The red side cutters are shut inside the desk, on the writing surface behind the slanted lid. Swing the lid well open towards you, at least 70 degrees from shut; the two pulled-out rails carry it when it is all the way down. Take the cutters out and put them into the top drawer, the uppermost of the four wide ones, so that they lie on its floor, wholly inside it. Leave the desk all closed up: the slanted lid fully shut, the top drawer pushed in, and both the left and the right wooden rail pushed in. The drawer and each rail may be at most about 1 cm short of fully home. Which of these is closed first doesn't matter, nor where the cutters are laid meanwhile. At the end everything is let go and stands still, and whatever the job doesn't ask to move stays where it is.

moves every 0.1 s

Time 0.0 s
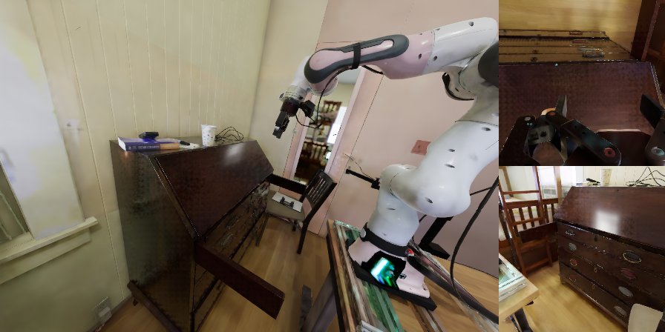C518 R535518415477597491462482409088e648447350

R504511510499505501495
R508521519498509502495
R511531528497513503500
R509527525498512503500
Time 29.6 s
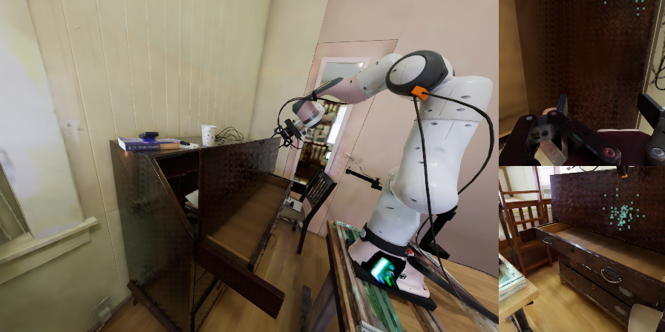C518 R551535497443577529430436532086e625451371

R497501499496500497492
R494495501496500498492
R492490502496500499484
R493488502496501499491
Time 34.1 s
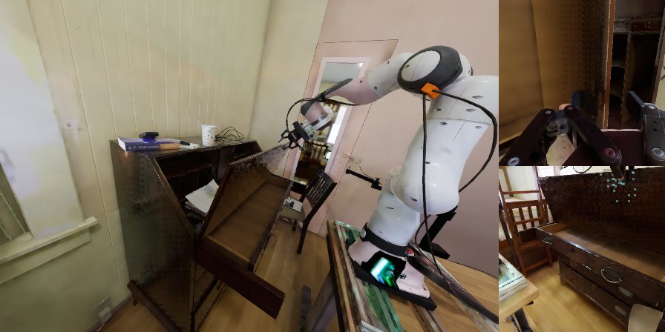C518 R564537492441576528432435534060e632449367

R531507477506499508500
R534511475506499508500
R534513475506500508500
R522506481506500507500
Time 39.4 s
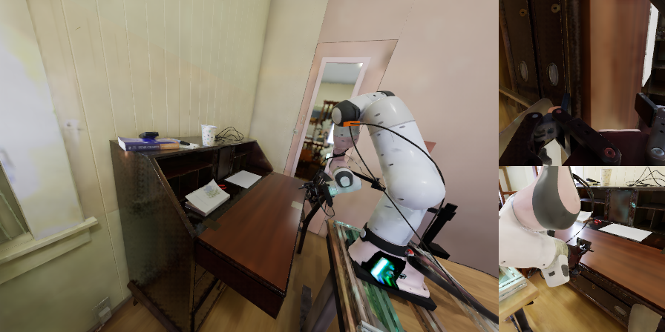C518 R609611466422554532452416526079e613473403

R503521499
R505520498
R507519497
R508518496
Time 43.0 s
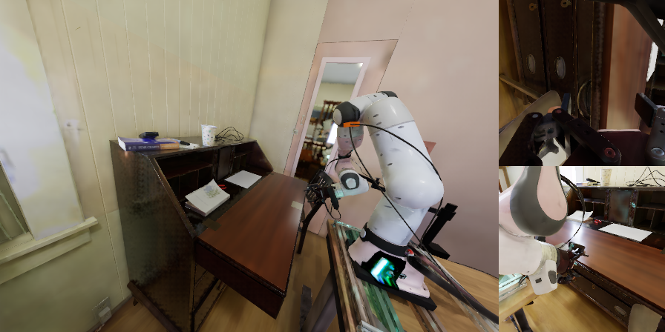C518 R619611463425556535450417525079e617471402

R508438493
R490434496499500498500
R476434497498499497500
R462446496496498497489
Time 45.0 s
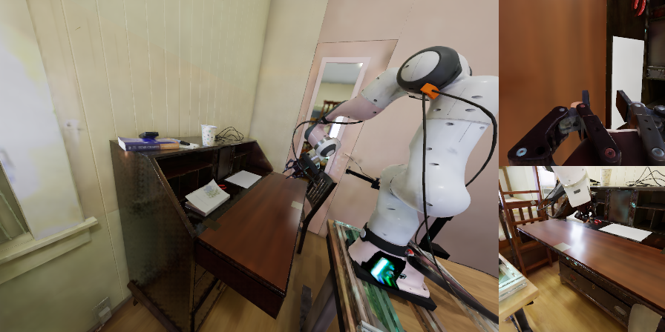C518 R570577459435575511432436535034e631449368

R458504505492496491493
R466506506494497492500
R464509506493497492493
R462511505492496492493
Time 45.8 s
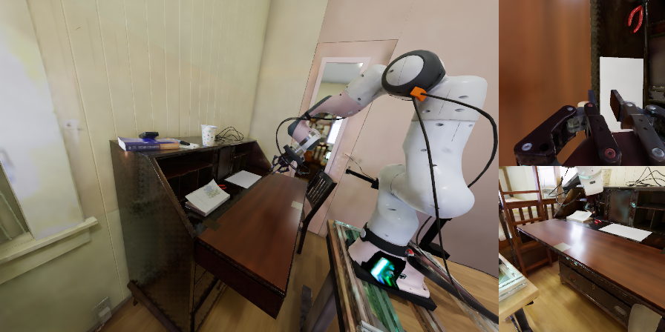C518 R548576458442582499425447539024e618452370

R455516501489496491500
R464515502491496492500
R463518501491496492500
R461520500490496492500
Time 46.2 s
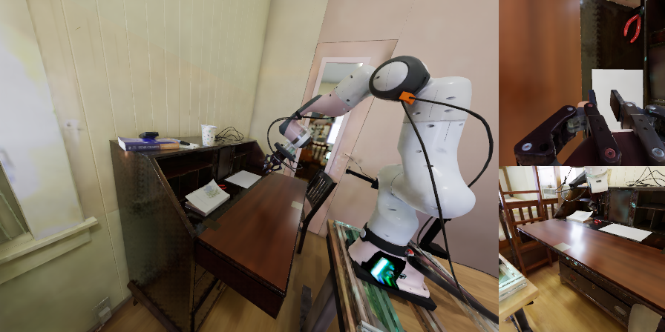C518 R537576458446584492422453540024e610456372

R456521499489496491500
R465520501491497492500
R463522500491497492500
R461523499490496491500
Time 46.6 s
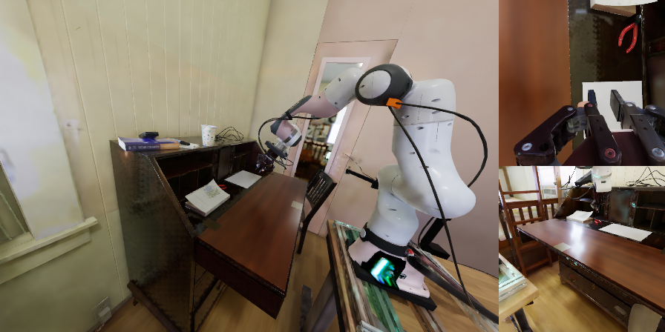C518 R527577457448585486420458542024e603459373

R456523498488496491500
R466522499490496492500e467530520
R465525500490496491500e467533522
R464526499489496491500
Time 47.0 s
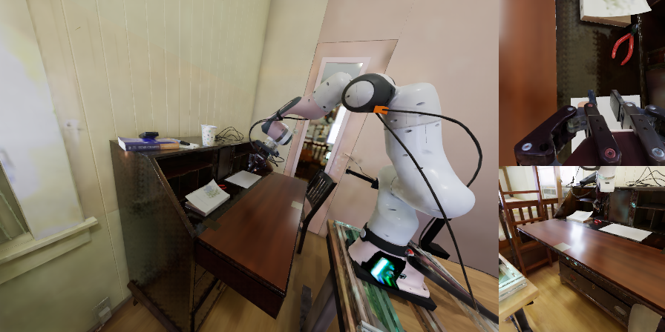C518 R514579455453586478417465543024e594466376

R461524499488496491500
R469523501490497492500
R472524501491497492500
R477524500491497492500
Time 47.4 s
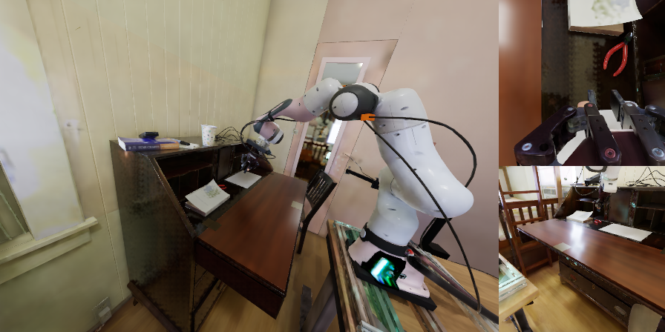C518 R503580454457586472415471544024e588472380

R479523500491497493500
R482522500492497493500
R486522500492497494500
R490521499493497494500
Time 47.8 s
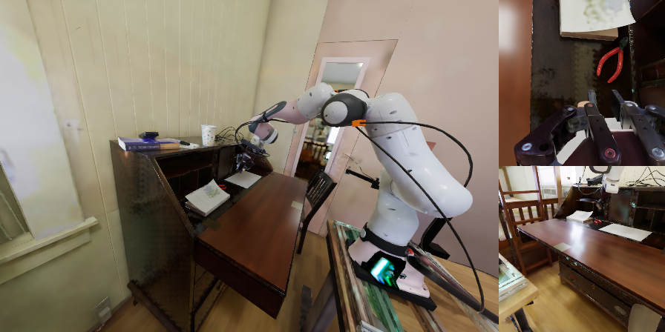C518 R497582454459586468414475544024e584478382

R492520499493497494500
R494520498493497494500
R494519498493497495500
R494519498493497495500
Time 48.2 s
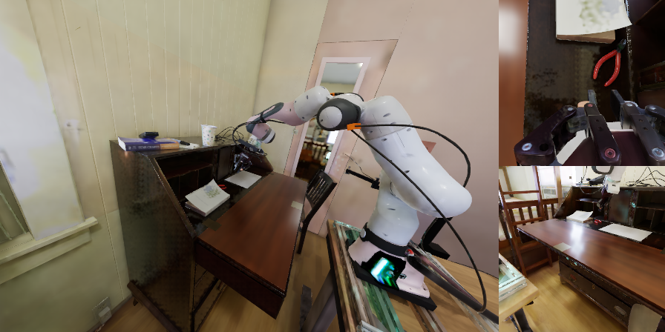C518 R494582454461585466413477543024e582481384

R497519498494498495500
R500519498495498495500
R502519497495498495500
R504518496495498495500
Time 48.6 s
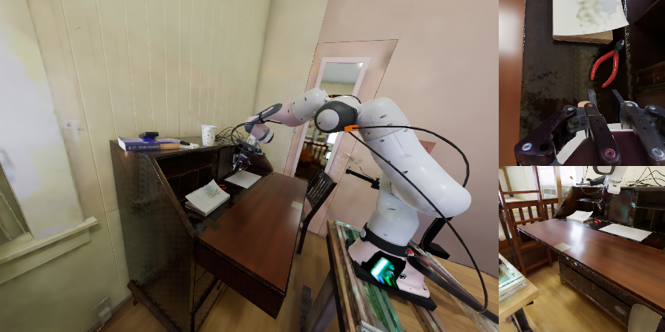C518 R492583455461585465413478543024e581483385

R504517496495498496500
R505517496495498496500
R504515498496498497500
R502511500497499498500
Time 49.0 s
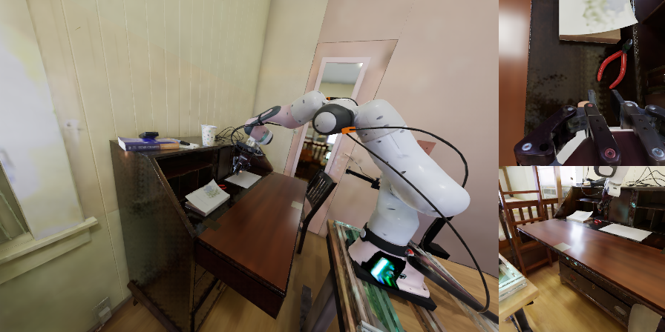C518 R493586454464585462411482543024e581485387

R500505500
hold
R498497499
R499496499
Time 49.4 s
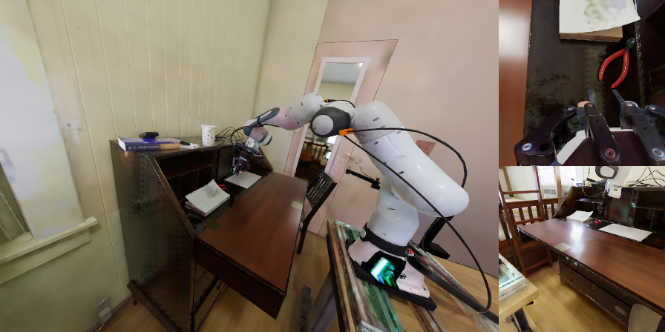C518 R493587454465585461411483543024e580487388

R500498499
R502499499
R502500498
R502500498
R502500498
R502500498
R502500498
R496504494499506498500
R490508490498513497500
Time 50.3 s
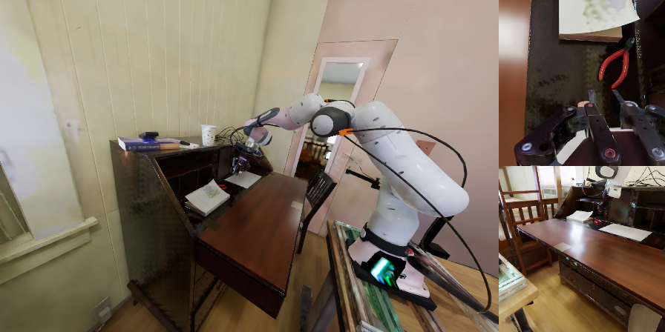C518 R493588454465585460412485545024e580487387

R483512487497518496500
R478514484497521497500
R476514484497523497500
R476514485497524498500
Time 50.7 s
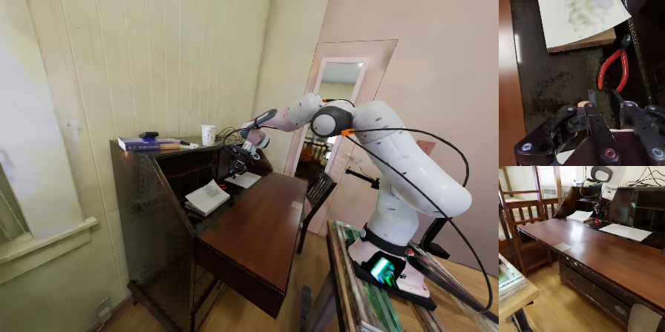C518 R488592449463586464421492561024e578487384

R477513486497524498500
R478513487497525498500
R479514488497524498500
R479514488497524497500
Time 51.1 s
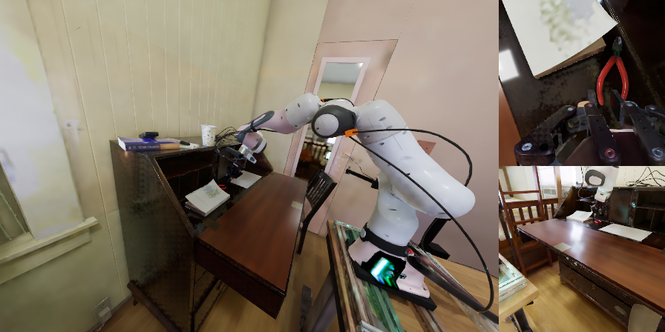C518 R482597444460586470437498578024e575487380

R480516490497521498500
R481518493498518499500
R486515498499512500500
R489517501500508501500
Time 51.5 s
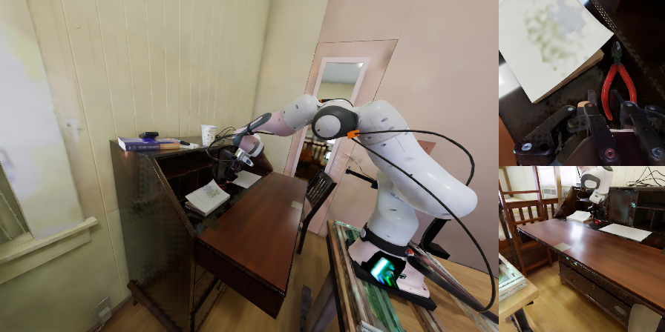C518 R478600440459587473449502586024e573488377

R490517503501505501500
R490516503501504502500
R489513504501504502500
R489511504501503502500
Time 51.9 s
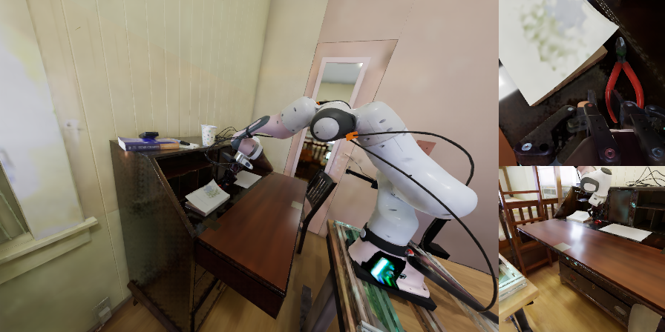C518 R478604439459587473450503587024e572490376

R488511505502503503500
R488510506502503503500
R488512506502502503500
R489513506502502503500
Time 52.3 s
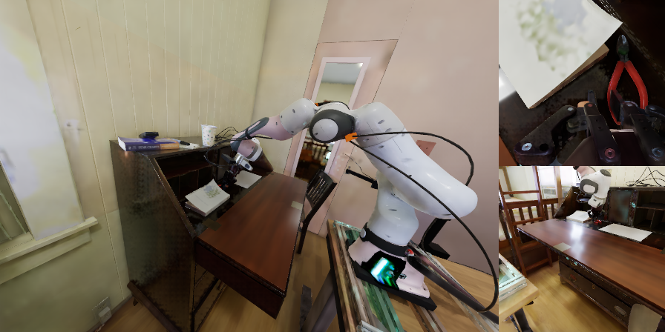C518 R478606439459587474451503587024e572491377

R489510507502502503500
R490510507502501503500
R490510507502501502500
R490510507502501502500
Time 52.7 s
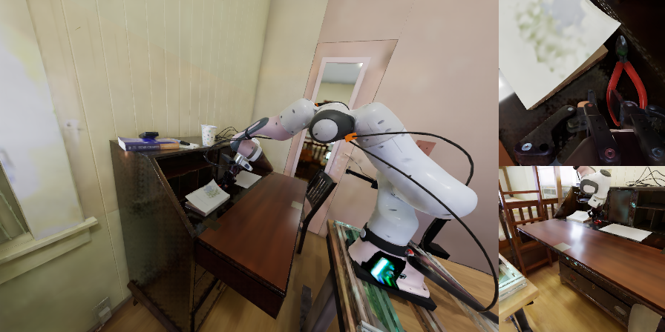C518 R477606439458587474452503587024e572491377

R491510507502501502500
R491510506502501502500
R493510506
R495509504
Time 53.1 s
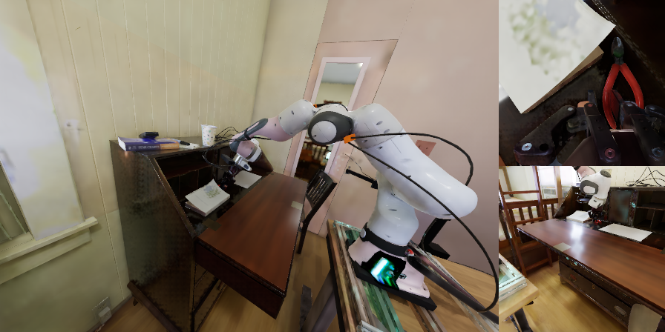C518 R476608440457587475452502588024e571492377

R496507503
R496502503
R498501502
hold
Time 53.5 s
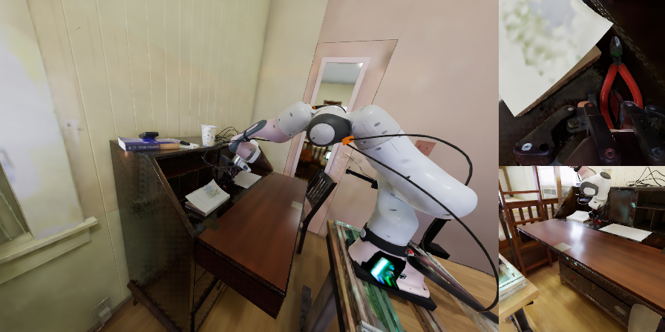C518 R475609440457587475453501588024e570494377

hold
hold
hold
R501501501500500500476
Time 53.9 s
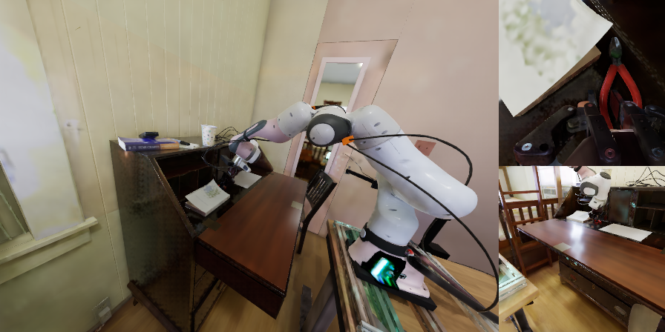C518 R475609441456587476452501588022e570494377

R501501501500500500476
R501501500500500500479
R502501498499500500489
R503501498499500500490
R503501498499500500490
R503501498
R503501498
R503501498
R503501498
R506489502
R510478506
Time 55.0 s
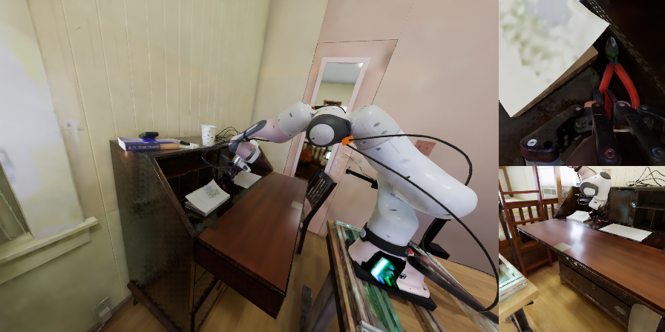C518 R474609441456587476453500588010e571494377

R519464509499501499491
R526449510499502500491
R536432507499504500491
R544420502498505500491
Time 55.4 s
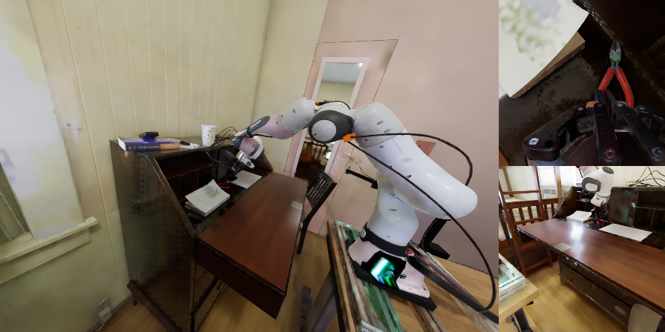C518 R480601448455587479455498589003e573489377

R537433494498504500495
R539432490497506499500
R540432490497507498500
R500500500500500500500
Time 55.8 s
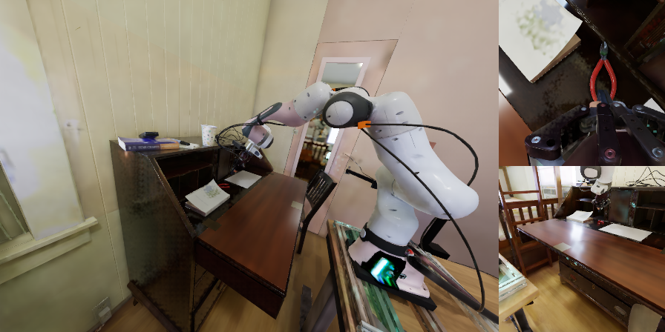C518 R488584451453586482459497591000e580478374

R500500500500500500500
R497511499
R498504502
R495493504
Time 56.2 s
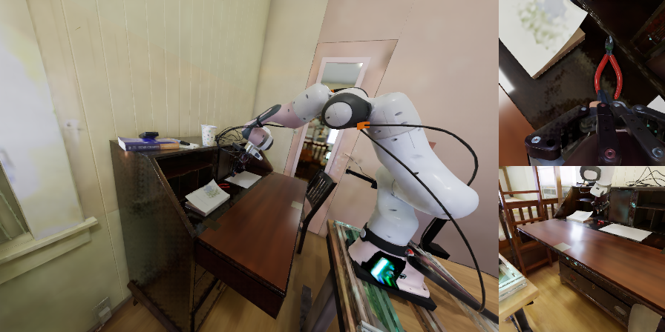C518 R489589450455587481459499591000e579479375

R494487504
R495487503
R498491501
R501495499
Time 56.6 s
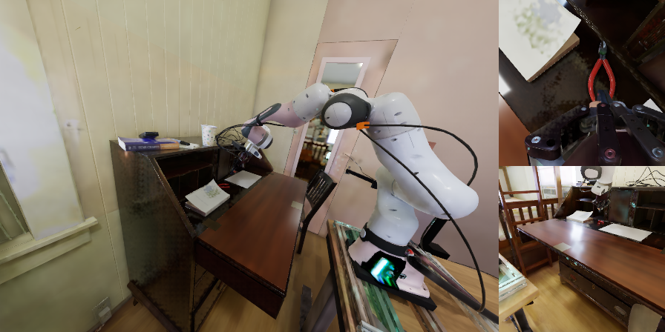C518 R487586451454587482458497591000e580479375

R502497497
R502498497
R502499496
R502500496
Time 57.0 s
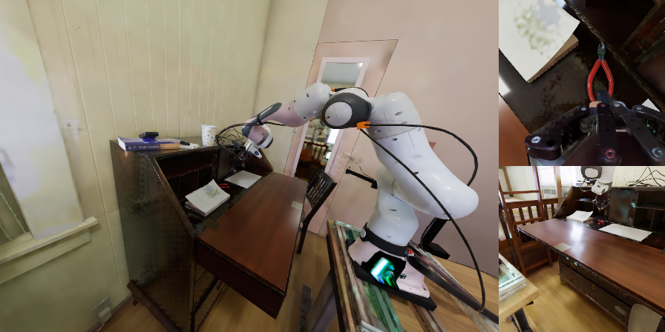C518 R487586452453586482459497591000e580478375

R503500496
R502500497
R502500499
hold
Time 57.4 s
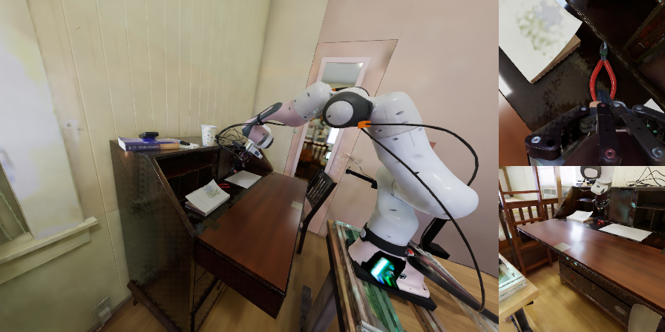C518 R487586451453586481459498591000e580478375

hold
hold
hold
R494512498500502499514
R489523495499504499510
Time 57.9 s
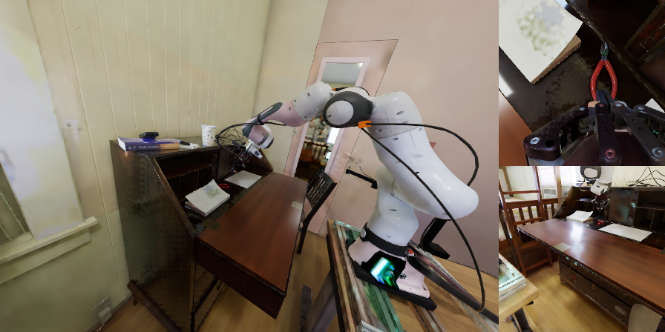C518 R487586450453586481460498592008e580478375

R484534493499506499516
R481542495500507498507
R481545498500506498512
R481542500501505498505
